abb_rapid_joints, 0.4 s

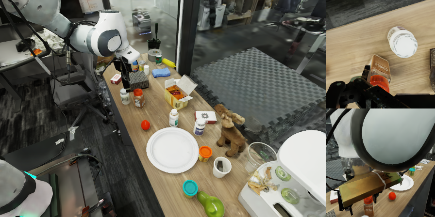R joints 21 15 12 -123 -8 139 53, 484 307 115, 3 0 -100, 28 96 1, 83. Camera 342 -364 644, 31 62 -72, 89 -45 0
MoveAbsJ [20.7,14.5,12.2,-123.4,-7.6,138.9,53.1], vmax, fine, tool0;
g_MoveTo 82.6;

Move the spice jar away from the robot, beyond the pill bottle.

MoveAbsJ [19.7,13.7,9.2,-119.8,-4.6,133.2,63.8], vmax, fine, tool0;
